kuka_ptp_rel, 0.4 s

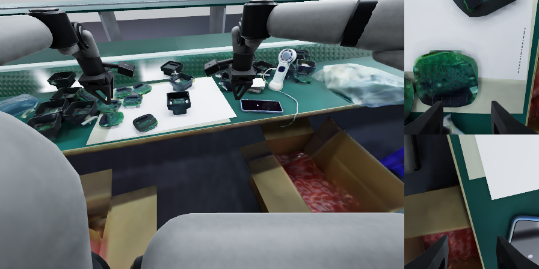R joints -84 26 -68 -88 3 53 -82, 540 -52 121, 0 0 -100, 100 -1 0, 34. L joints -69 65 -55 -88 -2 23 -86, 523 373 119, 0 0 -100, -98 -18 0, 34. Torso joints 480. Base. Camera 63 62 418, 70 1 -72, 0 -100 -1

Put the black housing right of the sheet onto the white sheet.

R: GRIP(34.6)
L: GRIP(34.3)
SET_base({forward 20.1, left -1.8, turn_left 0.00})
